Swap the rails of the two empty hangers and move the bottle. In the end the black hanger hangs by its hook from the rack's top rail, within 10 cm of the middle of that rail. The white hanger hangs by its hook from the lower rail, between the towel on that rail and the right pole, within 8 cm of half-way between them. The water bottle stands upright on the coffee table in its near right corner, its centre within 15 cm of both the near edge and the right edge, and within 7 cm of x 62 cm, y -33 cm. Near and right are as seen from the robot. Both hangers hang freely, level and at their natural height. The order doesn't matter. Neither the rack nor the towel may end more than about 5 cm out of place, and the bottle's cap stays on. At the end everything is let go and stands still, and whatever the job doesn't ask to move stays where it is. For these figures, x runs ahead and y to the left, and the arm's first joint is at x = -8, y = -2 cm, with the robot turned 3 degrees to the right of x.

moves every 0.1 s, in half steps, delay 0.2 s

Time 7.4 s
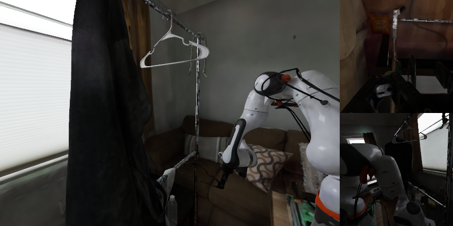C509 R583658450483598510444498417054e620497403

R499526509
R499524509501498498500
R502524508
R503520507
R504516505502498497460
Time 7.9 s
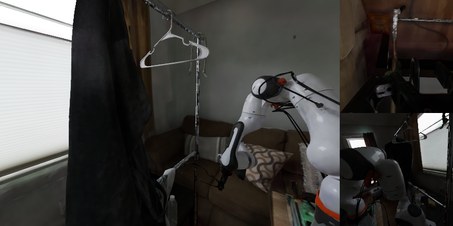C509 R582662451482598510444498417054e619501406

R504510505502498497460
R505506503502498497460
R505504503502498497460
R505504503502500497470
R505504503502500497480
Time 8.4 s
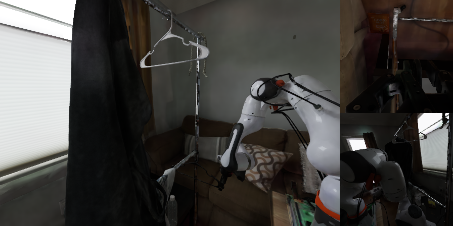C509 R582663451482598510445498417025e619503407

R503504502501500498490
R503504499499500497494
R502504497498500499494
R502504497498500499494
R501502496
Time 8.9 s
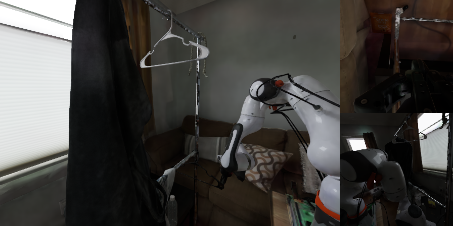C509 R583664452483598511445500416006e618503407

R501502496
R501502496
R501502496
R501502496
R501502496
R501502496
R501502496
R501502496
R502502497
R502502497
R502502497
R502502497
R502502497
R502502497
R502502497
R502502497
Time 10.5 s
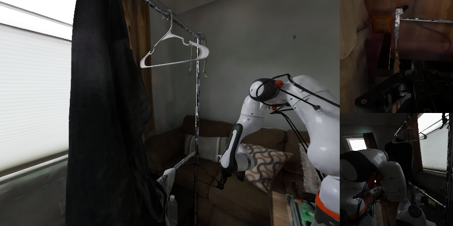C509 R582664452483598511445500416006e618503407

hold
hold
hold
hold
hold
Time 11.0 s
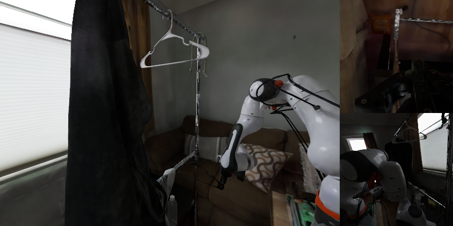C509 R582664452484598510445500416006e618503407

hold
hold
hold
hold
hold
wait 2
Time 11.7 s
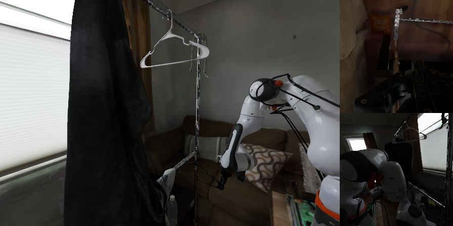C509 R582664452484598510445500416006e618503407

hold
hold
hold
R492472490
R484446480
R477426473
